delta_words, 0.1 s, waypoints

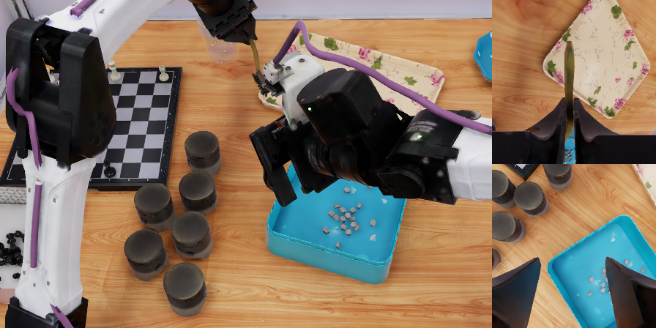R 30 599 477, -49 58 66, 80 -1 60, 72. L -29 597 748, 27 79 55, 85 -47 25, 7. Camera 765, -4 78 62, 100 5 0

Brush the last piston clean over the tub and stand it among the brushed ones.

R right 70 away 38 cw 6 tipright 1 open 5 L left 2 down 29 near 65 tipnear 13 cw 12 tipleft 17 close 7
